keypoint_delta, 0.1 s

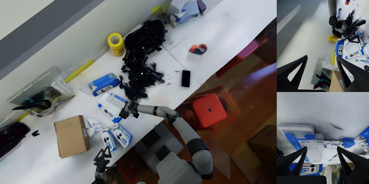R -118 1266 39, -36 93 3, -43 -14 -89, 89. L -211 997 -218, 19 -6 98, 21 98 2, 84. Camera 1295, 0 99 15, 100 0 0

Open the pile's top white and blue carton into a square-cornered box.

R505505496504502496503502497 L500500500499496500501505500
